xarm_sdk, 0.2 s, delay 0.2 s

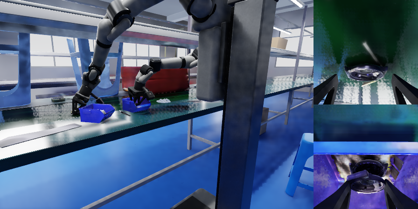R 365 169 38, 34 3 -94, -11 99 -1, 42. L 483 455 21, 19 45 -87, -92 39 0, 69. Camera -455 676 237, 76 -61 -21, -62 -78 0
right.set_servo_cartesian([365.5, 169.3, 37.8, -179.5, 19.8, -173.5])
right.set_gripper_position(401)
left.set_servo_cartesian([483.3, 455.1, 20.7, 179.8, 29.2, -113.3])
left.set_gripper_position(651)

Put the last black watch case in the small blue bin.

right.set_servo_cartesian([365.1, 171.2, 32.3, -179.9, 19.9, -173.9])
right.set_gripper_position(498)
left.set_servo_cartesian([483.3, 454.3, 15.8, 179.9, 29.3, -113.3])
left.set_gripper_position(482)
